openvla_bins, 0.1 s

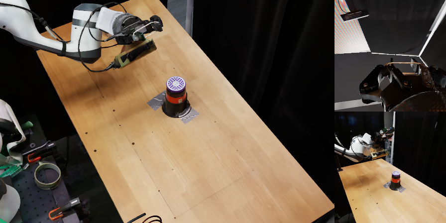R -44 -209 1004, 46 25 -85, 81 -50 30, 47. Camera 1157, -1 -56 -83

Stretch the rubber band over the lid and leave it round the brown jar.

128 130 150 145 116 134 168
